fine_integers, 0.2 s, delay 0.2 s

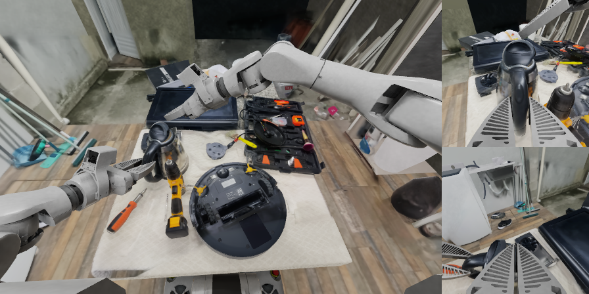R 544 201 242, 21 78 -59, 93 -35 -14, 2. L 407 269 152, 77 -29 -57, -35 -94 0, 34. Base. Head 0 49. Camera 47 25 650, 66 -1 -76, -1 -100 1
54447,20119,24156,-19824,-12762,-8850,208,40710,26919,15183,26076,-4673,13575,3407,0,0,0,0,8624

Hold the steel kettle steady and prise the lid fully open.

54401,20197,20717,-19810,-12646,-8876,332,40710,26919,15184,26081,-4665,13565,2708,-4,0,0,0,8622
